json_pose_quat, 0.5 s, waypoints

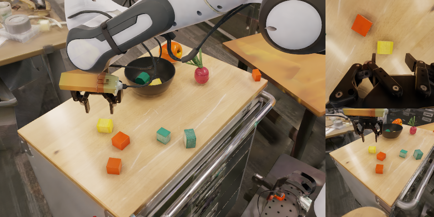R 632 124 72, -1 1 -100, 81 59 0, 66. Camera 56 544 686, 48 -58 -66, -77 -64 0
{"arm": {"position": [0.632, 0.124, 0.072], "rotation": [0.006, -0.452, -0.892, -0.004], "gripper": 0.066}}

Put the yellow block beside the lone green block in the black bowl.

{"arm": {"position": [0.623, 0.125, 0.019], "rotation": [-0.001, -0.469, -0.883, 0.002]}}
